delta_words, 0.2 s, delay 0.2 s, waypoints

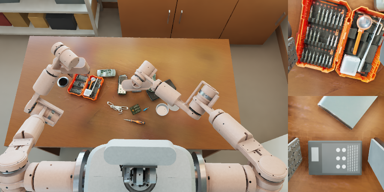R -35 1227 539, -3 95 32, 100 1 8, 65. L -340 1125 566, 1 99 13, 100 -1 -3, 81. Camera 1246, 1 93 37, 100 -1 0

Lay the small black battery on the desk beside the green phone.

R right 38 up 61 near 16 tipaway 0 open 1 L right 0 tipaway 0 open 1
